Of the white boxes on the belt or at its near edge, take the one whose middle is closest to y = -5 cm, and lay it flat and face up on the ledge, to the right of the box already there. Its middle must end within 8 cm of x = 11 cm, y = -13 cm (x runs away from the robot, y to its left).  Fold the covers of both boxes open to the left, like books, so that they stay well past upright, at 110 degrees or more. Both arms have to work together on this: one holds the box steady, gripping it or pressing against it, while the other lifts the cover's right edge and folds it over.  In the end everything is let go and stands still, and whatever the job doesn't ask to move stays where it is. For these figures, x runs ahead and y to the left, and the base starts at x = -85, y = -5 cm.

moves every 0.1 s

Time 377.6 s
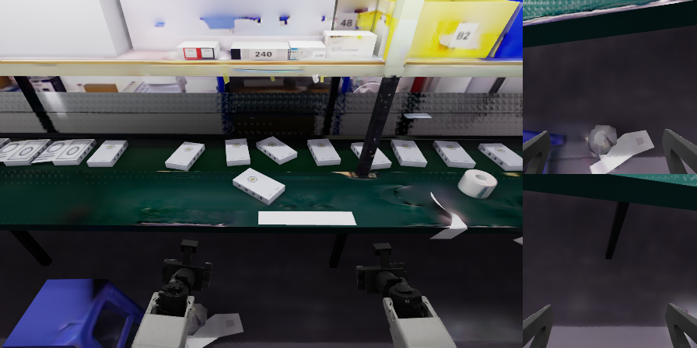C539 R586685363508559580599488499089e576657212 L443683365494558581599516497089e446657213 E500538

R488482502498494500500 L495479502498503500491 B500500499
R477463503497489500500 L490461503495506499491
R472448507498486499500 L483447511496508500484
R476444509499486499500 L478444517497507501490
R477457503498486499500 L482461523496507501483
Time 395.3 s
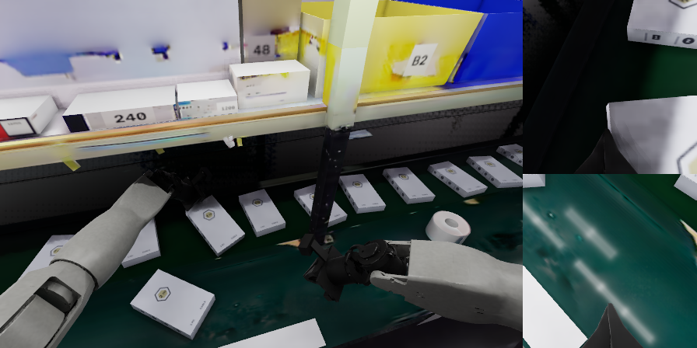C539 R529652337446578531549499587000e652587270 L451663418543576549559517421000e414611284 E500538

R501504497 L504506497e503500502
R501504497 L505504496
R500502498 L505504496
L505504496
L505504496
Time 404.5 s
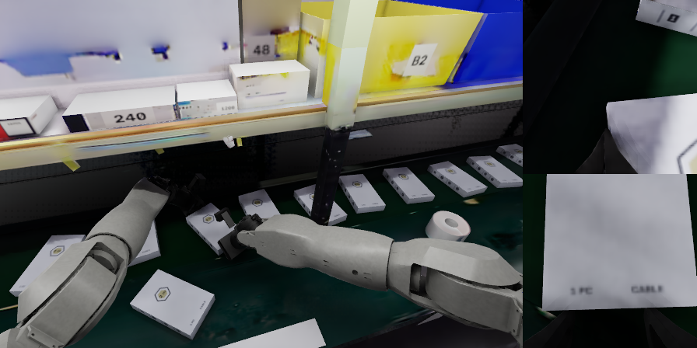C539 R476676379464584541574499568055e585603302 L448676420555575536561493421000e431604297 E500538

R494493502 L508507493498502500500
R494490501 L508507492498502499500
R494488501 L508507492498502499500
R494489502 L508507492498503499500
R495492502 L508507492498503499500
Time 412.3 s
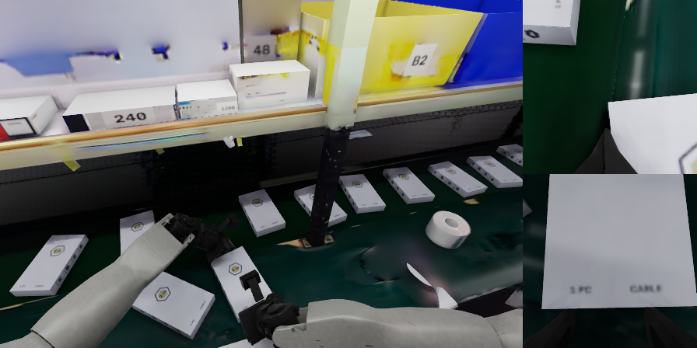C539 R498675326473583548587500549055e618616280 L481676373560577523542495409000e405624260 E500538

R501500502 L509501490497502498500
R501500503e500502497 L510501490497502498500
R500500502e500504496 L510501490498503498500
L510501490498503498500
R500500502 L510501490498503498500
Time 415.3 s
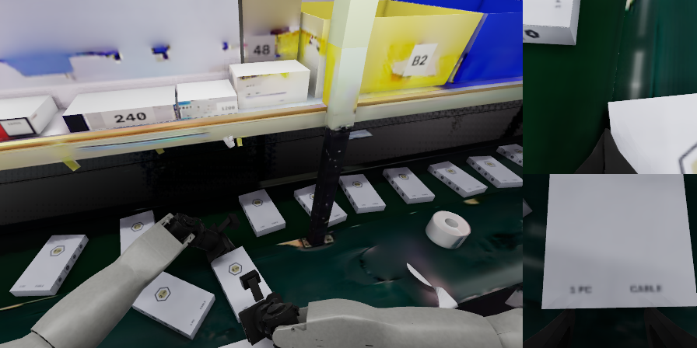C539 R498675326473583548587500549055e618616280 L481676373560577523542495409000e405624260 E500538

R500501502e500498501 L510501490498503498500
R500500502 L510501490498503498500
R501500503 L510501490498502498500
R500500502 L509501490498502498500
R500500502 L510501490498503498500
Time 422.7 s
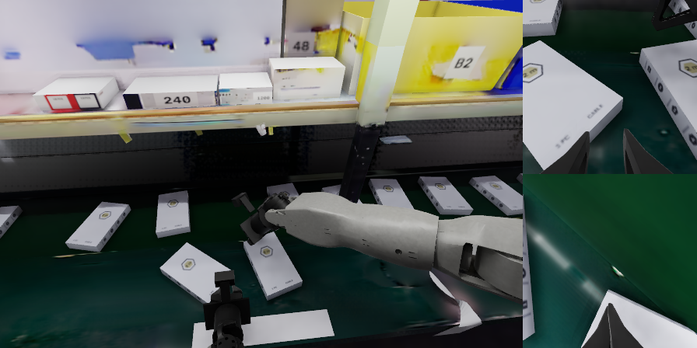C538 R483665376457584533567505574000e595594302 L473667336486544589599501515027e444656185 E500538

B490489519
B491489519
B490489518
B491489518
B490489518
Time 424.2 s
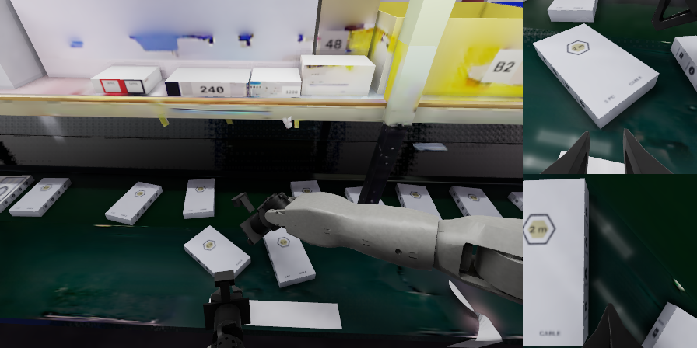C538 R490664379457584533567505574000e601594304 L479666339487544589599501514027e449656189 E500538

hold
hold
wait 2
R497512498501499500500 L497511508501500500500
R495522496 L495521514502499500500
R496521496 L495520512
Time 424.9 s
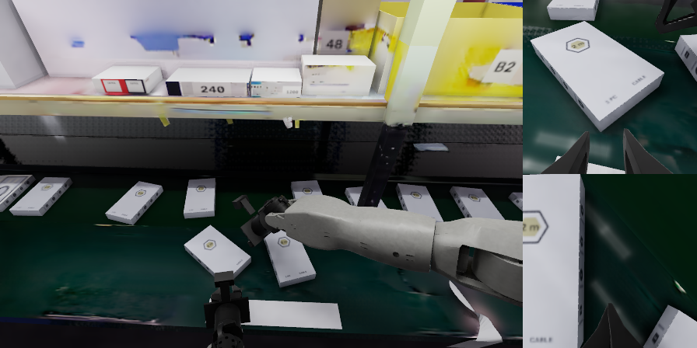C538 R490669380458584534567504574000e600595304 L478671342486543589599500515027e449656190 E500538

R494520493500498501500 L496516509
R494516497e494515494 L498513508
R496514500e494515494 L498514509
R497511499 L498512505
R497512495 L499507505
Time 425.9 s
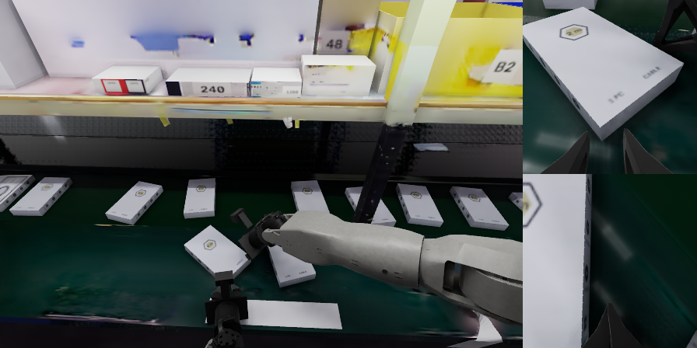C538 R488678378457583534566504575000e597603301 L477678347486543589599501515027e449657195 E500538

R495503494 L500500508
R496503495 L500500505
R497500498 L501501502
R497500498 L502501501
R498500499 L501502500
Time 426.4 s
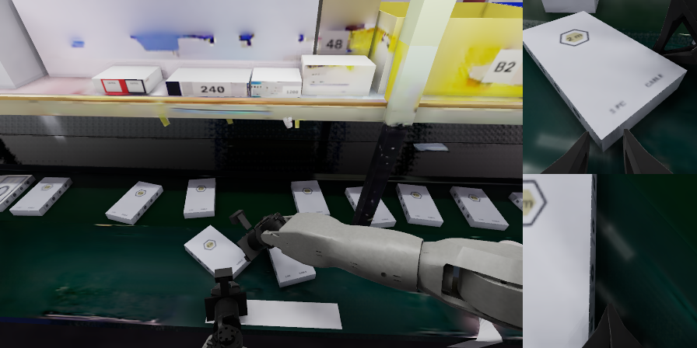C538 R487679377456584533566505575000e597604300 L476678349486542589599501515027e449657196 E500538

R498499499 L501502500
L502501500
hold
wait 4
R497500496 L504501502
R493501491 L508501504
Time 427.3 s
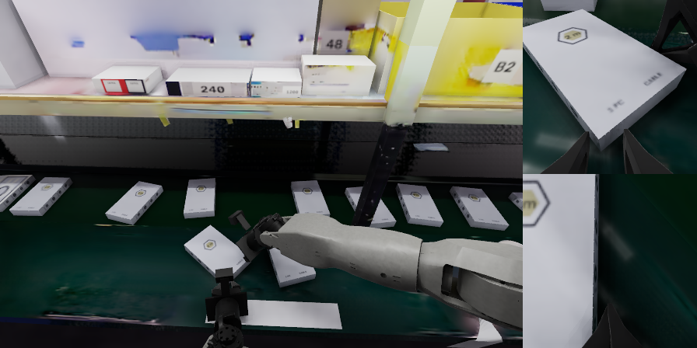C538 R487679376457584534567504575000e597604300 L477678349486543589599501516027e450657196 E500538

R493500491 L506500504
R494498493 L505499502
R494494493 L504499501
R494491493 L503499501
R494485493496498503500 L503499501
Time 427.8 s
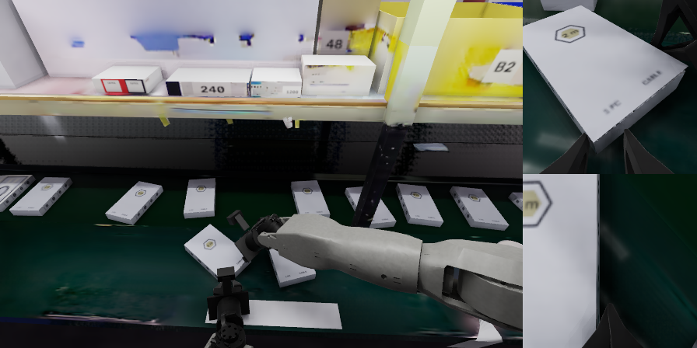C538 R486677376459584536567501574000e597604300 L477679349485543589599501516028e451658197 E500538

R493481492494498505500 L503499501
R491475490492498507500 L503499501
R491472490492499508500 L502499500
R488471486492499507500 L502499500
R486470483492499507500e506485506
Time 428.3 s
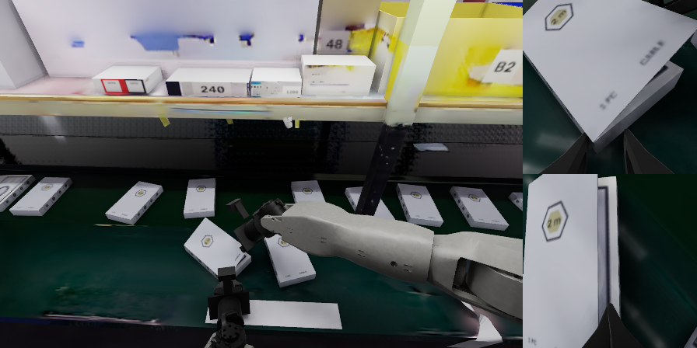C538 R484665373451583527566515573000e600601301 L478679350485543589599501516028e451658198 E500538

R483472479493499506500e504483508
R480473474494498505500 L500500499
R476477473497498503500
R475483473 L499500498
R470488476e485491509 L498501498
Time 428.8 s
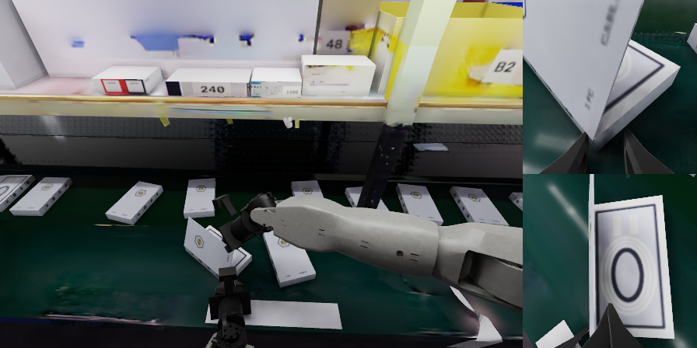C538 R473654362446582522565523573000e599597303 L479679350486543589599501515028e451658198 E500538

R466491477e480489511 L497500498
R476492488 L497500499
R475489493 L497500499
R476495492 L496499499
R482499493 L496500499
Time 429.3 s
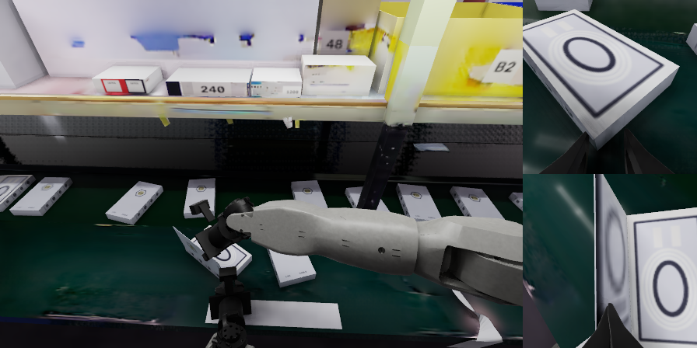C538 R461652356446582521564523574000e591595306 L479679350486543589599501515028e451658197 E500538

R481501490e486496504 L496500499
R484503492e488496504 L496500500
R487503494 L497500499
R490497498
R492499498
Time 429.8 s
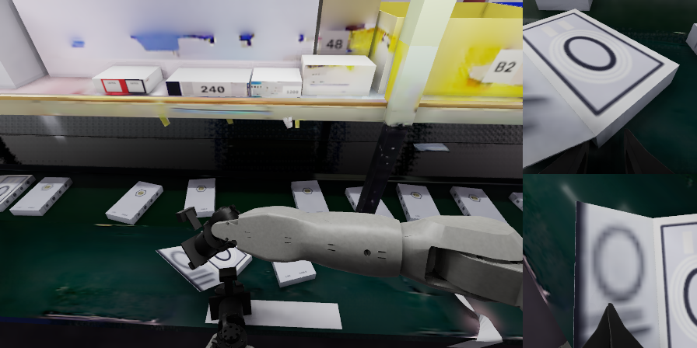C538 R455653351446582520563523574000e586596307 L479679349486543589599501515028e451658197 E500538

R494502498
R494502498
R493502496
R495502498
R496503498
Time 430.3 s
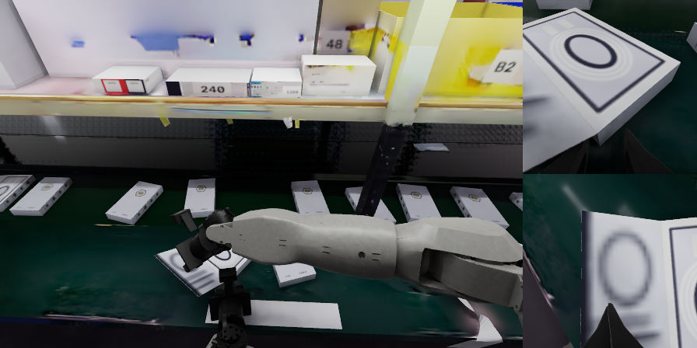C538 R452654350446581521563523574000e584596307 L479679349486543589599501515028e451658197 E500538

R496503497
R497503498
R498501499
hold
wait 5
R509490508 L506497491
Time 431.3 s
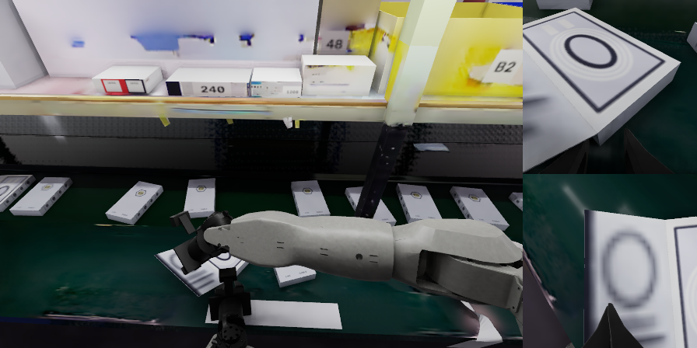C538 R451655349446581521563524574000e584597307 L479678349486543589599501515028e451658197 E500538

R517480516 L511494482
R517480517 L511495483
R525483519502504499500 L510490487
R531491512502506498500 L506480491
R528497506501505498500 L504478494
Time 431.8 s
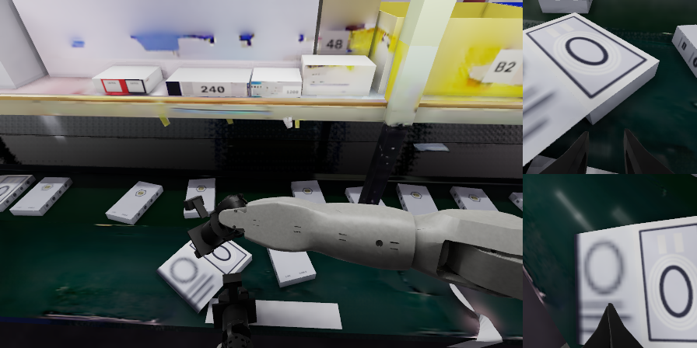C538 R461647355448582524567522571000e591593308 L482672343486543589599501515028e451657192 E500538

R532502507501506498500 L506483497501502499500
R535504505501508498500 L507487499500505500500
R539505503501509499500 L509487499500507500500
R528505503501506499500 L506490499500504500500
R528506503501506499500 L507497499500506500500
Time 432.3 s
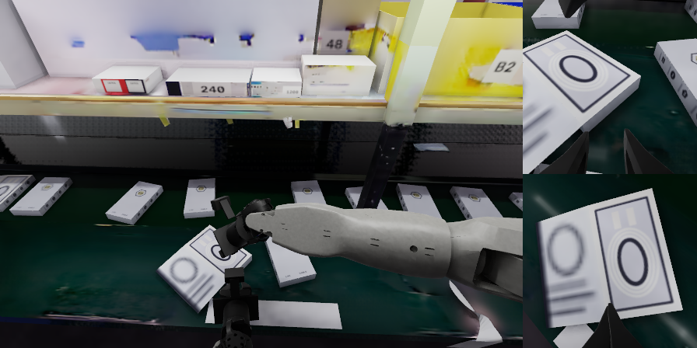C538 R477649358454582533576518562000e603593304 L485666342492542590600500509028e449657192 E500538

R532505503502507498500 L513501500500510500500
R537505501502508498500 L515502499500513501500
R529505503501506499500 L507500500500508501500
R530505504501507499500 L507500500500508501500
R534505504502508498500 L513502500500511500500
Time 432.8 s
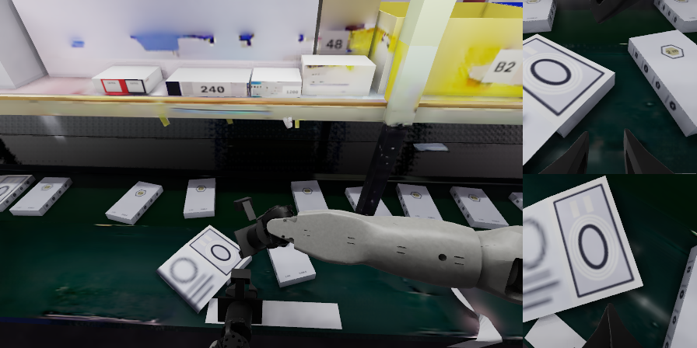C538 R490651360460582541583514553000e612594300 L492666341507542591600500492028e441656194 E500538

R537506502502508498500 L517502499500513500500
R528505502501506498500 L507502500500508501500
R529505503501507498500 L508502500500508501500
R533505503501508499500 L513502500500511500500
R537506501501508499500 L515503499500513500500
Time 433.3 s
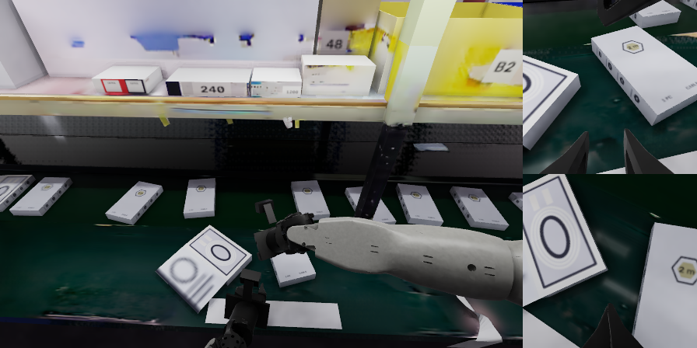C538 R504653360467582547589511543000e621594295 L500666340524542588596500473028e433654197 E500538

R530506502501506498500 L507502501500508501500
R530505503501507498500 L507503501500508501500
R532504503502508498500 L513503499499511500500
R537506502502508498500 L516504498499513500500
R529505502501506498500 L506502501500508501500
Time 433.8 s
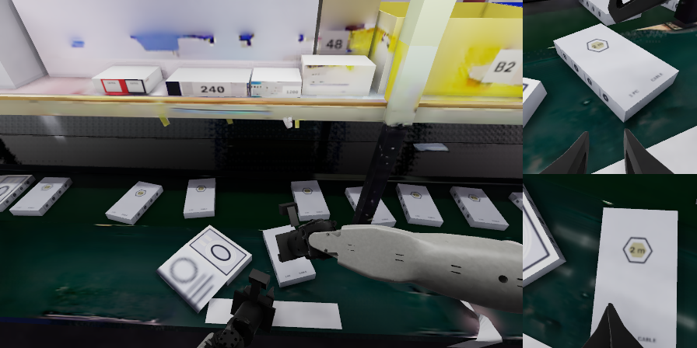C538 R520655362476582553595508532000e629594289 L506667339539542582590500457028e426653202 E500538

R529508503501506498500 L499501503
R529510503502506499500 L499501501e502501499
R529512501502505499500 L500502500e504501498
R523510500500504498500 L500502501
R516511500 L501503499
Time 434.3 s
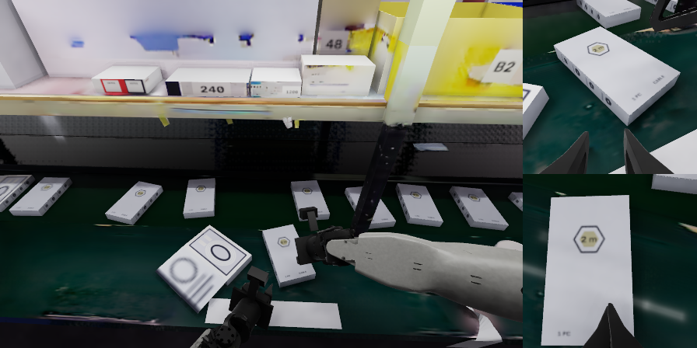C538 R532660363483581556597505523000e635595284 L505666340540542582590501456028e425653203 E500538

R510511500 L500502500
R508511499
R509512499500501500500
R509510500
R507507500
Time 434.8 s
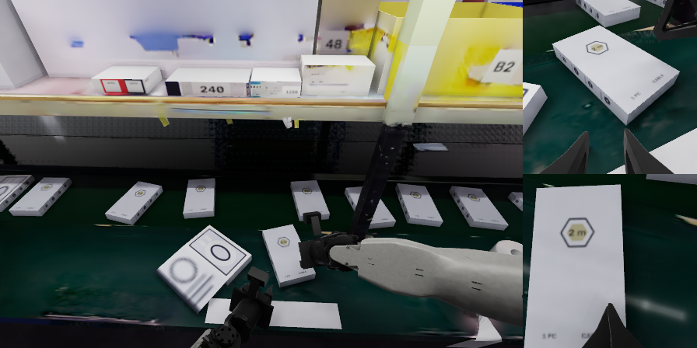C538 R535664362483581556597505523000e636596282 L506667340540542581590500456028e426653203 E500538

R506506500
R506507501
R507508500501501499500
R505505500e501506495
R503503499e501506496
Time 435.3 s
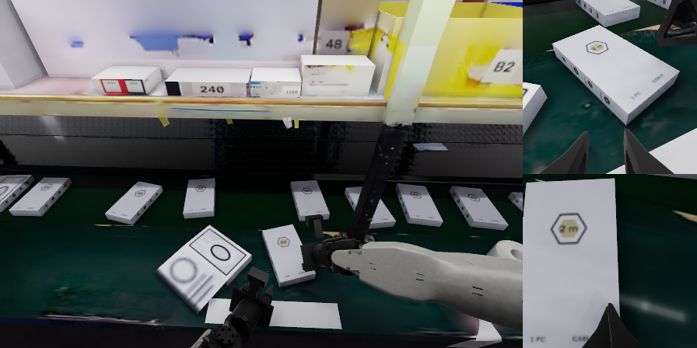C538 R536667362483580557597505522000e637597281 L506667340540542581590500455028e426653203 E500538

R502501499
R502501499
R502500500
hold
hold
hold
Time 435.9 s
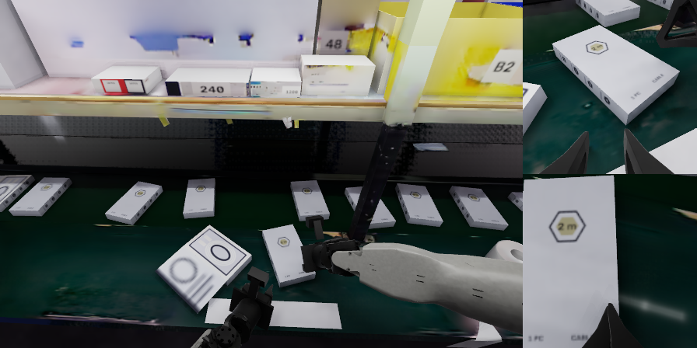C538 R537667362483581557597505522000e637598280 L506667340540542581590500455028e426653203 E500538

hold
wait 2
R506501502 L507501501500499500500
R511501504500499500500 L513501502
R514501505499498500500 L515501503
R514501505 L512499504500499500500
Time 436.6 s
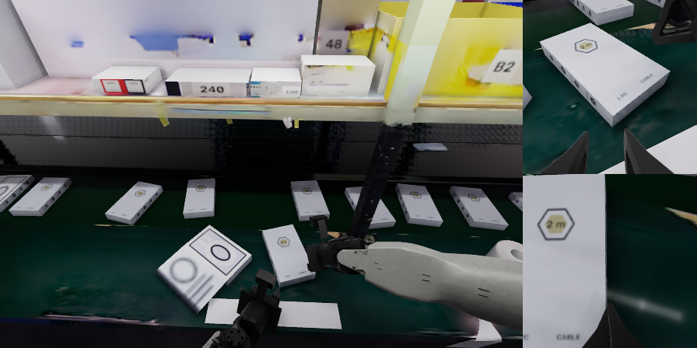C538 R540668363483581556597505524000e639597279 L510668340540542581590500456028e429654204 E500538

R510500505 L507498505
R507501503 L506498505501498500500
R506501502 L507499504
R506501502 L508500502
R506501503500499500500e503503495 L507499502
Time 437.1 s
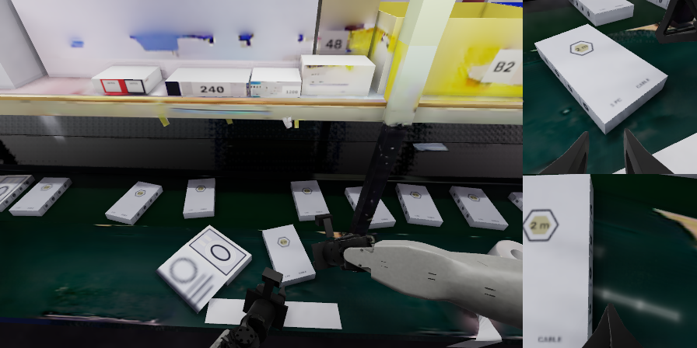C538 R544668365483581556597504524000e641596278 L514669341539542582590500457028e433655205 E500538

R504500502e502503496 L503498503
L500498503
R500503498 L499498502
R499502498 L499498502
R499501499 L499498502
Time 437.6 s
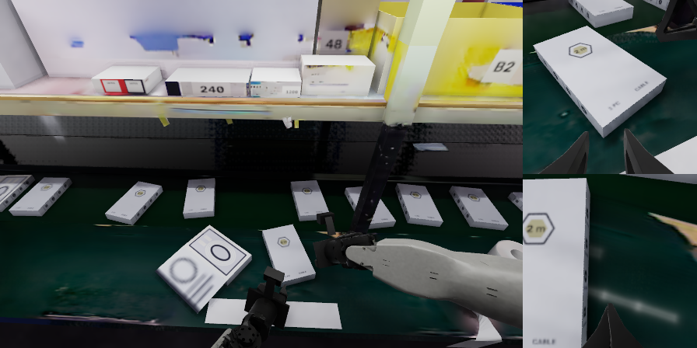C538 R545668365482581556597504524000e641596277 L514668341538542582591500458028e434655205 E500538

hold
hold
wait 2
R497510500 L501511503
R495518500 L503520505
R495522499500499500500 L504524505
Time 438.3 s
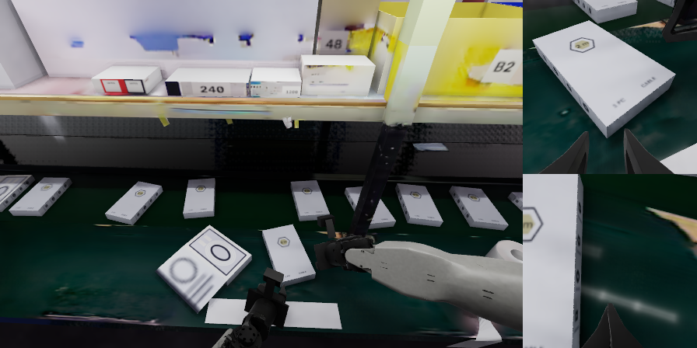C538 R546672366483581556597504524000e640598277 L514673343538542583591501458028e434656206 E500538

R492514497 L504515502
R493509500 L504508503
R495508502 L503506504
R496508502e494511498 L504506504
R495507500e495511497 L504506503
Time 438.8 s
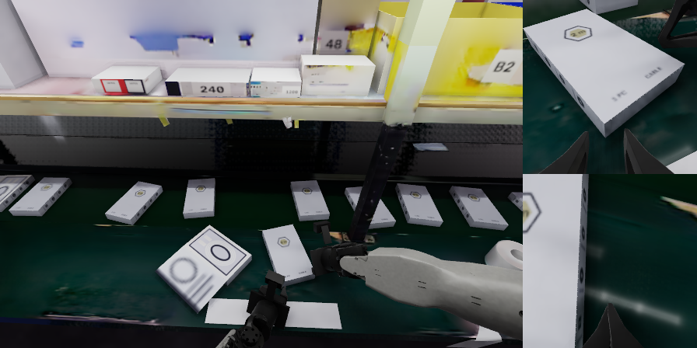C538 R544677366482581556597504525000e638601277 L515678345537542583591501458028e435656208 E500538

R496509497 L504504501
R495507496 L504502503
R493501499 L505500505
R491500500 L506499507
R492500500 L505498505
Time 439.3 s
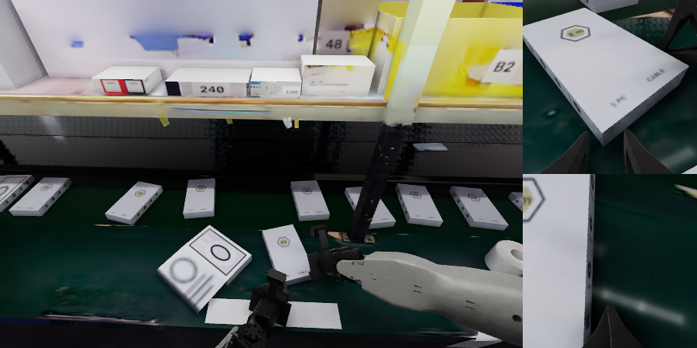C538 R542680364481581555597505526000e637603276 L516679347538542583591501458028e437656209 E500538

R495499500 L504499502
R498499501 L502500499
R499498501 L502501499
R499498501 L502500499
R499498501 L501501499
L501500499
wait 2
R496498515499500504500 L498500495
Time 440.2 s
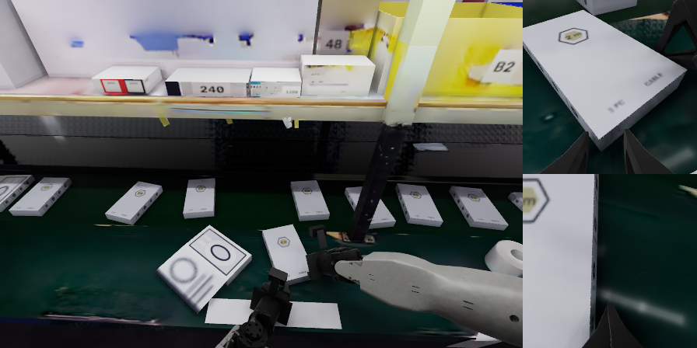C538 R541680365481581555597506526000e636603277 L517679347538542583591500458028e437656210 E500538

R493497530497500509500 L495500490
R494497527498500507500 L495501491
R493496527497500506500 L492501492
R488499528493499508500 L490500495
R489499529493499508500 L490499496
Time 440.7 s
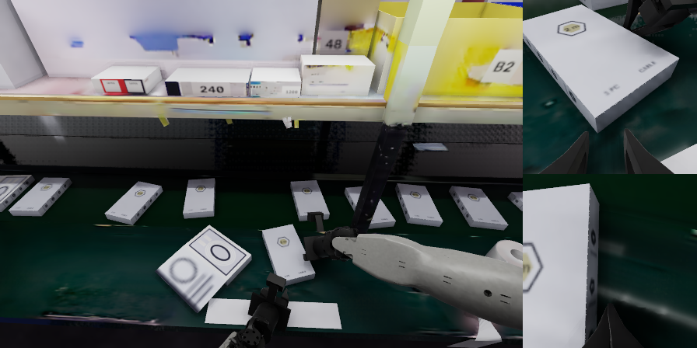C538 R537681378469582549595521525000e631604282 L515679344538542582591500458028e435656207 E500538

R487497516497500504500e485507507 L487499496
R484497502e489509502 L485500495
R480502492 L482500495
R478508487 L481501495
R479504489 L486500496
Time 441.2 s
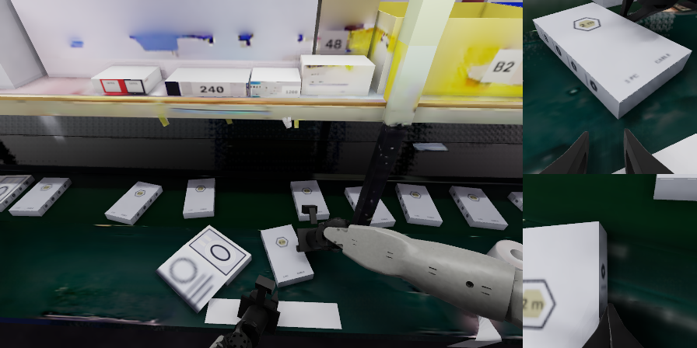C538 R532679382470581550595521523000e626606284 L508679342538542582591501458028e431654204 E500538

R477502489499498502500 L492500497
R487502491499498500500 L497499499
R499501494 L499499501
R507501484502500496500 L500499502
R509501474505500494500 L501499504
